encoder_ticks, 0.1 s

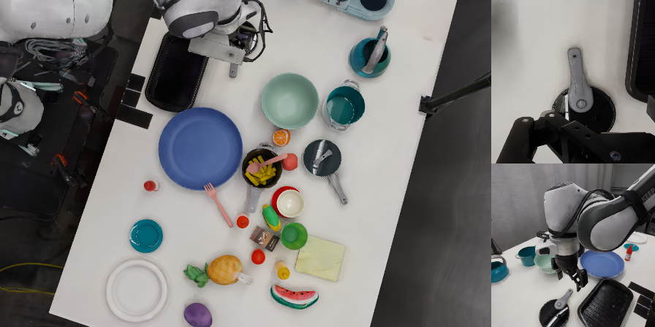R joints 14 29 21 -103 -13 129 -50, 545 344 115, -2 -3 -100, -100 -3 2, 88. Camera 729 -58 1189, -2 10 -99, 95 31 1
2209,2383,2281,876,1897,3519,1478,88

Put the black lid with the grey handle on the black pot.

2219,2462,2287,956,1868,3530,1403,88
